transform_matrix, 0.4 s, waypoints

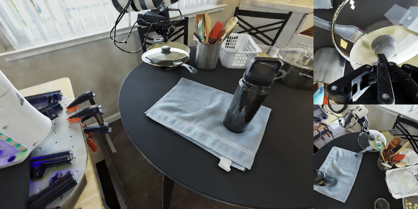R 625 261 192, 33 19 -92, -48 88 1, 0. Camera 210 -402 481, 33 65 -69, 87 -49 -4
matrix: -0.812 -0.481 0.332 0.625 -0.440 0.877 0.193 0.261 -0.384 0.011 -0.923 0.192; gripper: 0.000

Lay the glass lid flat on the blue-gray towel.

matrix: -0.824 -0.480 0.301 0.619 -0.448 0.877 0.173 0.266 -0.347 0.008 -0.938 0.179; gripper: 0.040
